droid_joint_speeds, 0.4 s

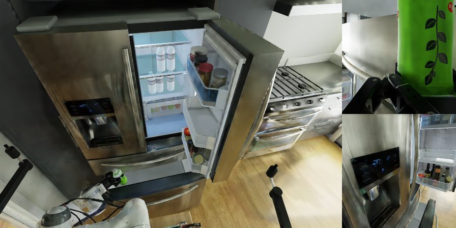R joints -85 -76 133 -116 -37 138 144, 506 173 -158, 66 -72 -20, 72 69 -8, 60. Camera -228 -106 1097, 72 -12 -68, -16 -99 0

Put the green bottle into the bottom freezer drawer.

[-0.02, -0.05, 0.02, 0.05, 0.03, 0.00, -0.01, 0.00]
